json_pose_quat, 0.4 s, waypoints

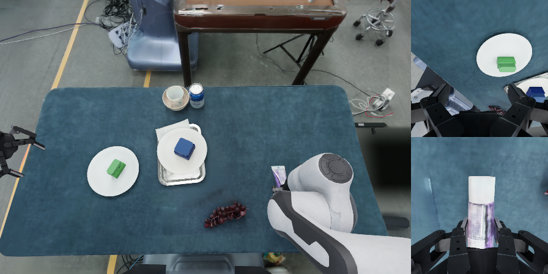R 371 -301 103, 0 0 -100, -11 99 0, 33. L 429 507 241, -21 -46 -86, 91 -42 0, 85. Camera 247 -27 884, 39 1 -92, 2 -100 0
{"right": {"position": [0.371, -0.301, 0.103], "rotation": [0.001, 0.054, -0.999, 0.002], "gripper": 0.033}, "left": {"position": [0.429, 0.507, 0.241], "rotation": [0.140, 0.814, 0.520, -0.220], "gripper": 0.085}}

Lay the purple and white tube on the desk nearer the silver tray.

{"right": {"position": [0.340, -0.155, 0.100], "rotation": [0.000, 0.215, -0.977, 0.000], "gripper": 0.000}, "left": {"rotation": [0.141, 0.813, 0.520, -0.220]}}
